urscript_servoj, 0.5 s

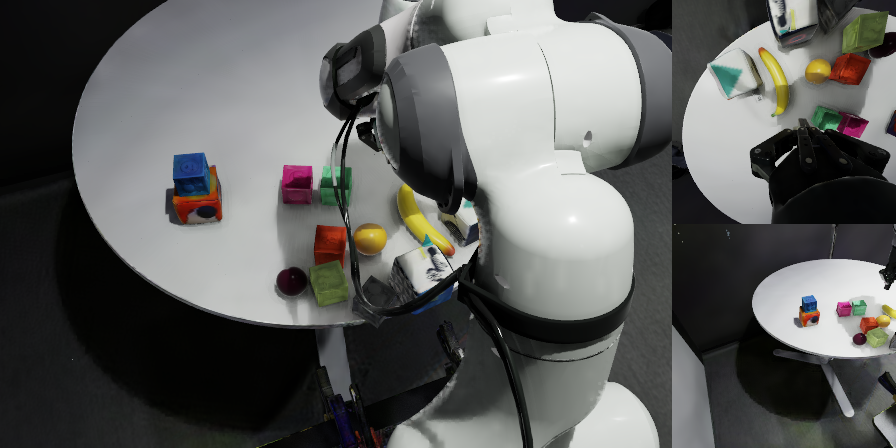R joints -9 20 -4 -123 4 143 -7, 556 -127 137, -1 1 -100, 17 99 1, 3. Camera -75 213 1025, 50 -19 -84, -35 -94 0
servoj([-0.1562, 0.3552, -0.0713, -2.1384, 0.0743, 2.4898, -0.1145])
rq_move(247)

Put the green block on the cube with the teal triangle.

servoj([-0.1742, 0.4012, 0.0248, -2.0819, 0.0025, 2.4779, -0.5048])
rq_move(54)
